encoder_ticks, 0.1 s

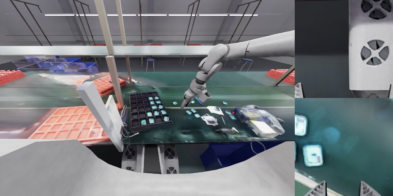R joints 28 -57 -125 -98 -68 64 12, 251 -275 90, 13 7 -99, -51 86 0, 45. L joints 151 1 -9 -121 -1 33 -8, -176 288 -242, 37 0 -93, 0 -100 0, 118. Base. Camera -229 24 564, 78 0 -63, 0 -100 0
2369,1400,625,933,1278,2774,2181,45,3765,2058,1950,671,2040,2422,1954,118,0,0,2048

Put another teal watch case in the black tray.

2362,1378,626,945,1162,2781,2077,46,3765,2058,1950,671,2040,2422,1954,118,0,0,2048
